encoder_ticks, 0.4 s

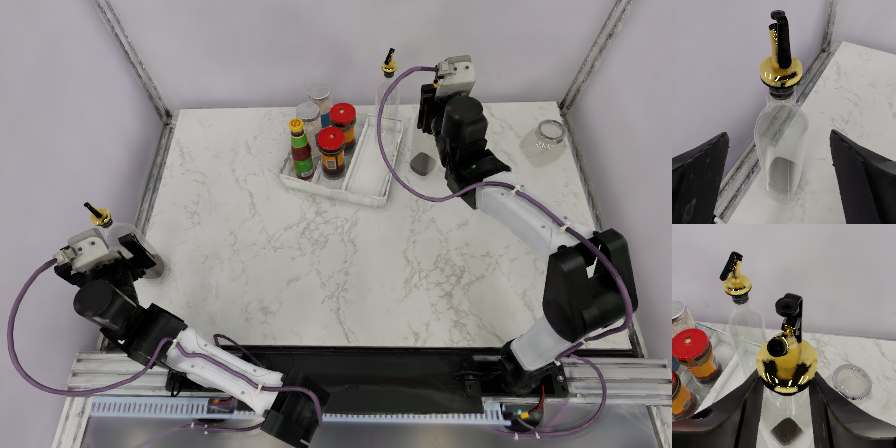R joints 23 91 70 18 18 0, 488 -146 300, 99 10 -6, 10 -99 2, 29. L joints 66 19 21 -2 37 0, 186 466 243, 88 48 0, 48 -88 0, 75. Camera -174 0 949, 49 6 -87, 2 -100 -5
2310,3089,2840,2254,2257,2048,29,2794,2266,2290,2023,2465,2048,75

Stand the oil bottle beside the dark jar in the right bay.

2385,3227,3036,2218,2339,2046,0,2794,2266,2290,2023,2465,2048,76
